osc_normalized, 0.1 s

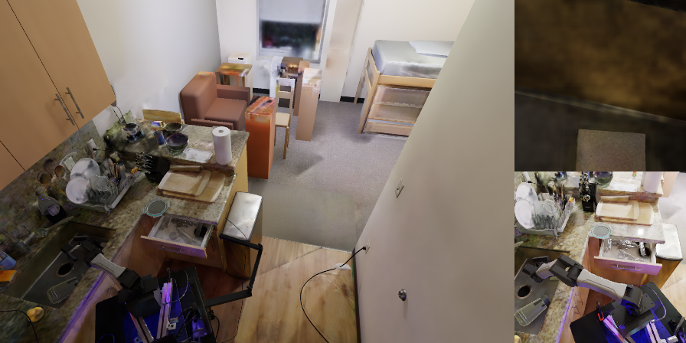R 512 284 -106, 72 -42 -55, -42 -90 13, 74. Camera -786 -352 1499, 67 -29 -68, -40 -92 0

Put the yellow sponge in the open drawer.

[-0.005, 0.000, -0.005, 0.000, 0.000, 0.000, -1.00]
